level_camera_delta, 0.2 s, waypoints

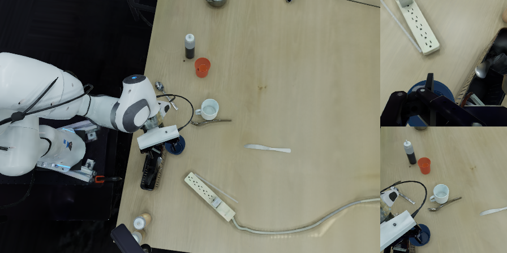R -103 985 140, 19 82 -54, -95 1 -32, 87. Camera 1166, 0 97 24, 100 0 0

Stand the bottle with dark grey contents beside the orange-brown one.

R524496558500498501501
